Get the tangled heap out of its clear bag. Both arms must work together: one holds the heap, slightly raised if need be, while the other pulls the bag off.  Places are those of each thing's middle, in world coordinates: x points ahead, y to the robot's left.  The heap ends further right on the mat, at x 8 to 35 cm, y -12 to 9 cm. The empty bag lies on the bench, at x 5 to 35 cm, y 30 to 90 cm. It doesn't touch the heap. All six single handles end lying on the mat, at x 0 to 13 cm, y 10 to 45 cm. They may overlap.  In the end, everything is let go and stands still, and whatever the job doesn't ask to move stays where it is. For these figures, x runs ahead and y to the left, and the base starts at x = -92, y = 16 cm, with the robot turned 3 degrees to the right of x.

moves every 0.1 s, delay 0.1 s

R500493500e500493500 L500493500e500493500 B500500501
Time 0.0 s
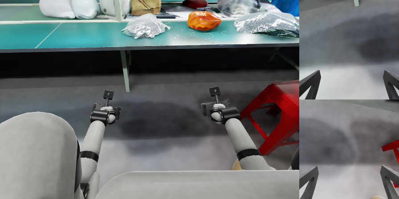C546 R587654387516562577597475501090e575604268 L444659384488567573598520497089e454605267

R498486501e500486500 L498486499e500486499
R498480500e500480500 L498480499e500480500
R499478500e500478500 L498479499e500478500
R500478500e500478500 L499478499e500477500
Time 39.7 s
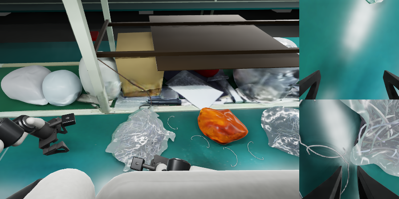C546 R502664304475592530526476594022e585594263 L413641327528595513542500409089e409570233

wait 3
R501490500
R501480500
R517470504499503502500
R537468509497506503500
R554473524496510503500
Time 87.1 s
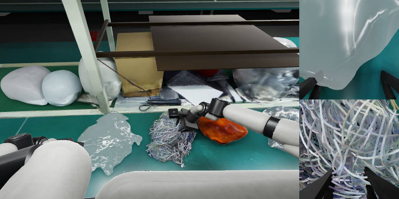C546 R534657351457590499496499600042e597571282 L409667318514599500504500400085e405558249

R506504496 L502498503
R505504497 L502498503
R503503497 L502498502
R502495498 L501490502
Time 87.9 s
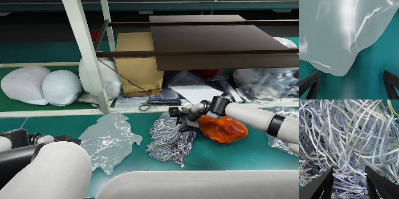C546 R534651349457590499496500600044e599567281 L408660318515599500504500400089e404549253

R515467483 L476482506
R516479482 L488492503
R514486487 L498497500
R508492495 L501499499
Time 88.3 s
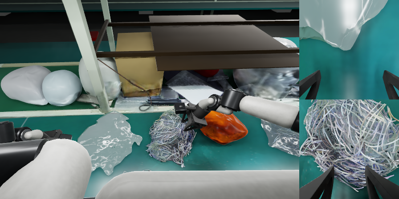C546 R538640343457590498496500600044e606559277 L401654320513599501503501400089e403542256

R502496498
R500498501
R499498501
R499498501
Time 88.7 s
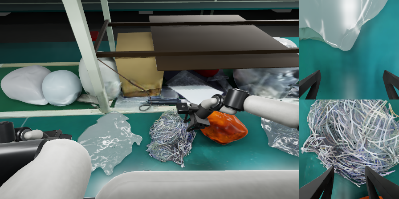C546 R540639342458591498496500600044e607557276 L401654320514599501503501400089e403542256

R499498501
R499498501
hold
hold
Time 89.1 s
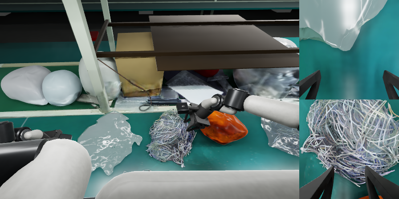C546 R540639343458591498496500600044e607557276 L401654320514599501503501400089e403542256

hold
hold
hold
hold
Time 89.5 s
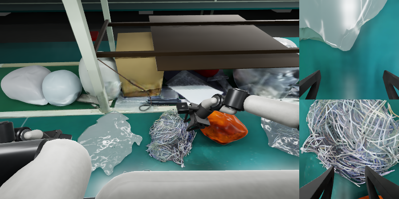C546 R540639343458591498496500600044e607557276 L401654320514599501503501400089e403542256

hold
hold
hold
hold
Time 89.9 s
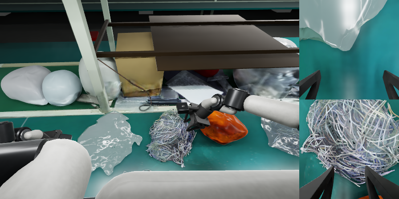C546 R540639343458591498496500600044e607557276 L401654320514599501503501400089e403542256

hold
hold
hold
hold
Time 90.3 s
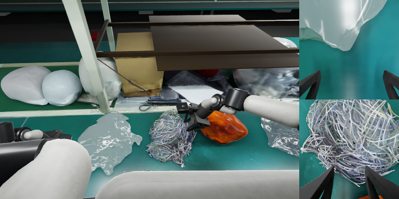C546 R540639343458591498496500600044e607557276 L401654320514599501503501400089e403542256

done
